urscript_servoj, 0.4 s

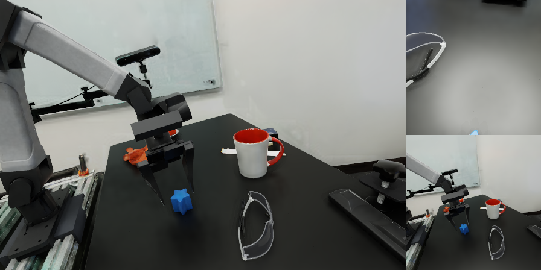R joints -5 102 58 -37 48 79, 308 -127 46, 4 -75 -66, -100 -4 -2, 66. Camera 277 -488 335, 27 87 -41, 92 -36 -16
servoj([-0.0946, 1.7768, 1.0063, -0.6400, 0.8359, 1.3757])
rq_move(28)

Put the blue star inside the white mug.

servoj([-0.0961, 1.8095, 1.0056, -0.6107, 0.8270, 1.3725])
